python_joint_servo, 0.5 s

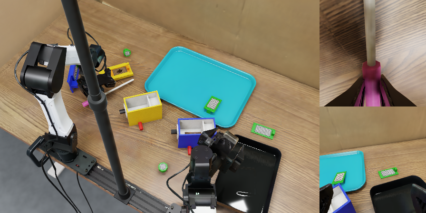R joints 30 21 7 -3 35 15, 251 -223 192, 97 -12 -19, -14 -99 -9, 90. L joints 16 95 50 -49 -3 37, 235 324 39, -7 3 -100, -38 -92 0, 18. Camera -259 -285 1067, 48 29 -83, 51 -86 -1
right.servo_j([0.515, 0.361, 0.125, -0.050, 0.616, 0.259])
right.gripper.move(0.090)
left.servo_j([0.275, 1.663, 0.880, -0.857, -0.059, 0.644])
left.gripper.move(0.018)

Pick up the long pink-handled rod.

right.servo_j([0.774, 0.756, 0.363, -0.259, 0.945, 0.714])
left.servo_j([0.259, 1.734, 0.885, -0.834, -0.109, 0.610])
left.gripper.move(0.000)
